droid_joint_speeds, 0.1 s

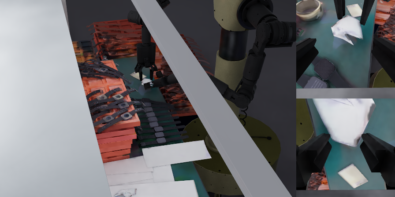R joints -31 96 33 -55 44 97 -38, 491 -98 70, 0 0 -100, 100 -6 0, 43. L joints -94 -95 129 -104 -28 65 36, 479 0 90, 24 -77 -59, -96 -29 -1, 75. Torso joints 155. Base. Camera 929 1878 1364, -18 -80 -58, -98 22 0

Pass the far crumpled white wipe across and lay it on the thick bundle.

[0.00, 0.00, 0.00, 0.00, 0.00, 0.00, 0.00, 0.46, -0.02, -0.23, 0.15, 0.34, 0.15, -0.18, -0.03, 0.01, 0.000, 0.000, 0.000, 0.00]
